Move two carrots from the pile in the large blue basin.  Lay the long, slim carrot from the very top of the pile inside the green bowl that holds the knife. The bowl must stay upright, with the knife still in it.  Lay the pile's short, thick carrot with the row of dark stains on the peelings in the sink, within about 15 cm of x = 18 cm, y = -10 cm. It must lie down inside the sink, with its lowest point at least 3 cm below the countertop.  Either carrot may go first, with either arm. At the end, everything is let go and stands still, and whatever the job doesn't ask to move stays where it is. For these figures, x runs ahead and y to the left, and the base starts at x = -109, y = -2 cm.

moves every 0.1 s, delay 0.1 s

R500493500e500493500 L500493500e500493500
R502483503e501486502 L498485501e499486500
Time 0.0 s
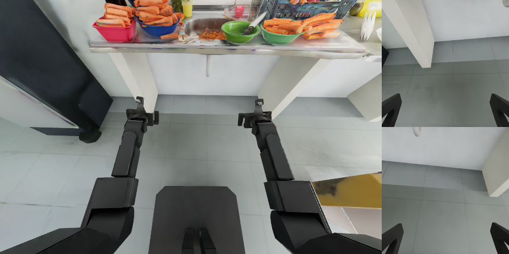C559 R576629349509553584599487497099e581604231 L440627352492551585599515500099e433605234

R502476503e501479502 L498478501e499479500
R501472502e500474501 L498473500e499473500
R501467501e500469501 L499469500e499469500
R501464501e501465501 L500465500e500466500
R501459502e500462501 L500461501e500462500
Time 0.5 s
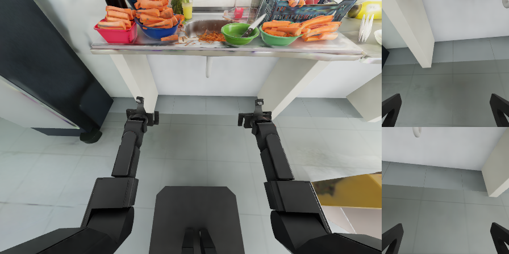C559 R576629349509553584599487497099e581605231 L440627352492552585599515500099e433605234

R501456503e500458501 L500459501e501458500
R501456503e500454501 L499458501e501454500
R502456503e500450500 L498458501e501450500
R502456502e499446500 L498457502e501446500
R502456502e497443499 L499458502e503443500
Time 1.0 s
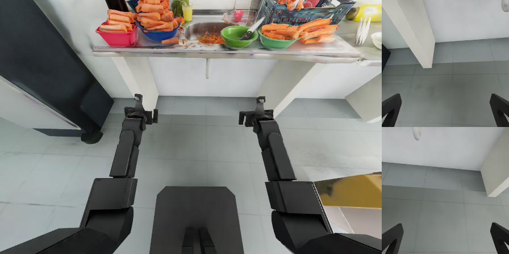C559 R576625348510554584599487497099e581605231 L440623352492553585599514501099e433605234

R501456502e496439499 L500457503e504439500
R501456503e495435499 L500456503e505435499
R501462503e494438499 L499462504e506439499
R502469504e493442499 L499468504e507442499
R502472503e493443499 L498472504e508443499
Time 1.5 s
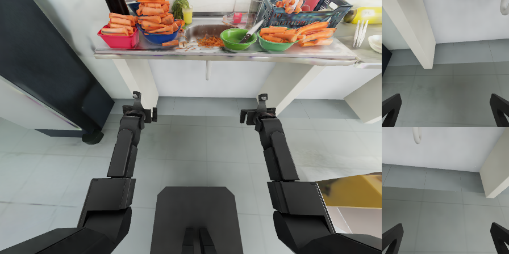C559 R576622348510554584599487497099e583604231 L440619351492552585599514500099e432604234

R502475502e493446499 L498475503e508446499
R502479502e493449499 L498478503e508449499
R502482501e493452499 L499480502e508452499
R501483501e493455499 L499480501e507455499
R501482501e493458500 L499481501e506458499
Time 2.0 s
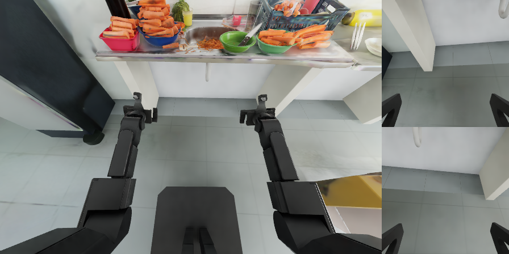C559 R576623349509553584599487497099e583604231 L440620352493551586599514500099e432604234

R501483501e494461500 L500482501e506461499
R501483501e494464499 L500483501e506464499
R500483500e494467499 L501482501e506467499
R499483500e494470499 L500482501e505469499
R499483500e495472500 L500482500e503472499
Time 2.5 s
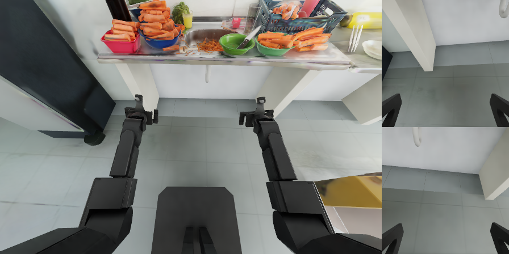C559 R577627349509553584599486497099e582604231 L440624352492552585599515500099e432605234

R500484500e497475500 L500483500e502475499
R501483500e498477500 L500483500e502477499
R500483500e499480500 L500484500e501480499
R500485500e499483500 L500486500e501483499
R499488501e499486500 L500488500e501486499
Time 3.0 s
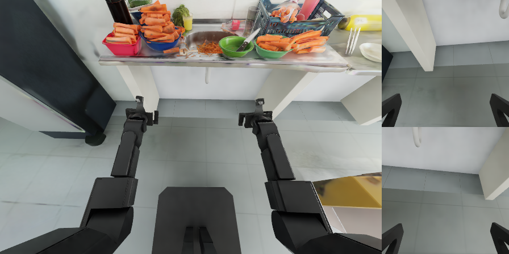C559 R577629349509553584599487497099e581605231 L440626352492552585599515500099e433605234

R499491501e499489500 L500491500e501489499
R499494500 L500494500
R499496500 L501496501
R499497501 L501498501
R499497501 L501498501
R499497501
R499498501
R499498501
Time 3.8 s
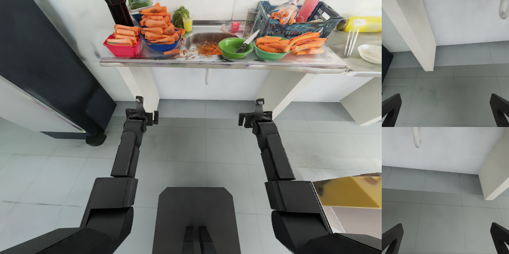C559 R577629349509553584599487497099e581605231 L440626352492552585599515500099e433605234

R500498500
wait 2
R500498500
hold
R494492498499497499500 L499504493499500500500
R489485496498495499500 L498509486497500500500
R475466493496488498500 L496521468494500499500
R466453489494483496500 L493535449490499498500
R463439489497481495500 L491545437487498498500
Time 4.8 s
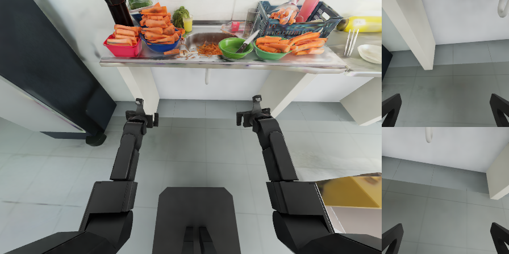C559 R569622346500560580599486510099e583604232 L440629346493555583599514499099e433605229

R460437488496480495500 L491542438488499498500
R459433490497480495500 L491537440489499498500
R459433491497480496500 L488537440489499499500
R459437489497480496500 L487539439489499498500
R460438489497480495500 L486539438488499499500
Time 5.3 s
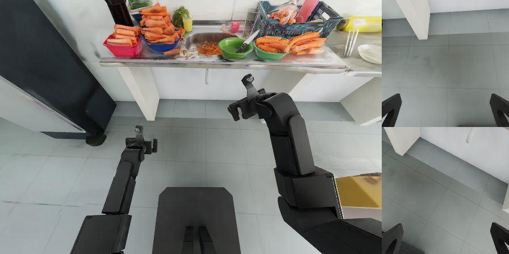C559 R548595338478572566587485546099e590598246 L438650318495570571600509499099e433603208

R459440488496480495500e548445572 L486541437487499499500
R458440489496480496500e574404588 L488541437487499499500
R470445486497479487500 L486543435487499499500
R466445487496480490500 L486543434487499499500
R455447483494478493500e498403563 L485544433486499499500
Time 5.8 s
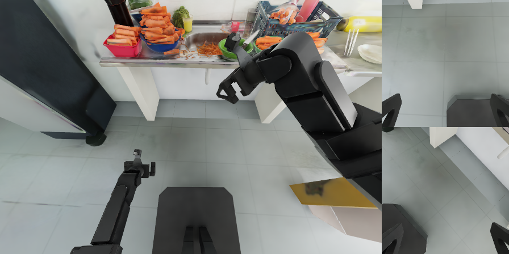C559 R526566331461581544565490576099e608565281 L435667291497581558600505498099e431598192

R462447487495480492500e489407550 L486543433486499499500
R466447491495482493500 L485543432486498499500
R462449494494484495500 L485542431486498499500
R462456495494485496500e469436524 L485542431486499499500
R470461499495488496500e473442516 L484541432486499499500
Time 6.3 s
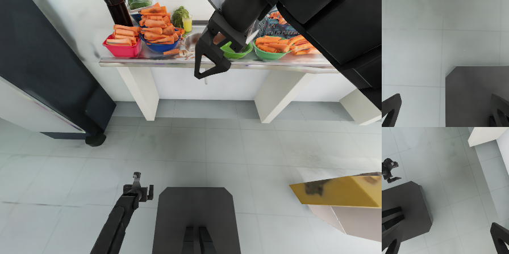C559 R505540321457589517530497595099e601526304 L432687264499591542600502499099e430594184

R482473503497494497500 L485536438487499500500
R486484505498498499500 L487530445488499499500
R493494503e496477500 L490520459491499499500
R497498503e502473496 L489513470494499501500
R504498506501502498500 L492505482497500501500
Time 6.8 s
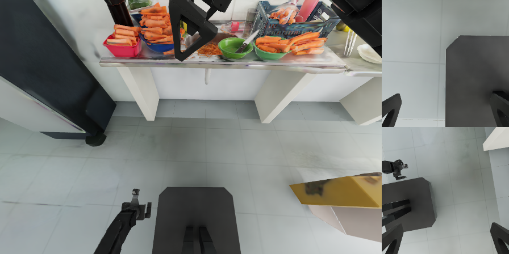C559 R496531318457590507518501598099e593510308 L429701244501596529600499500099e428593183

R506498507 L493502488
R504500506 L493500491
R503500506 L493500491
R503500505 L493500491
R502500503 L493500491
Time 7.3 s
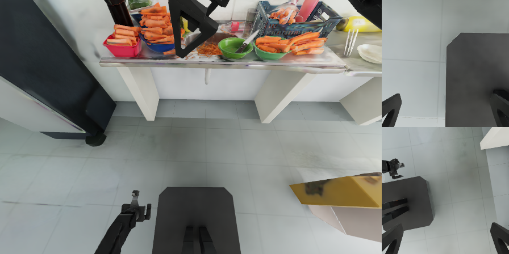C559 R497530320458590509520500598099e594505307 L429702243500596528600500500099e428593183

L494500491
L498500492
L500500495
hold
hold
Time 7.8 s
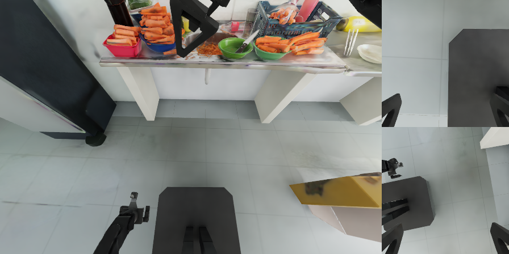C559 R498530320458591508520500598099e594505307 L427702240500596526600500500099e427592183

hold
B505501500
B510501500
B515502500
B519502501
B521503501
B521503501
B521503501
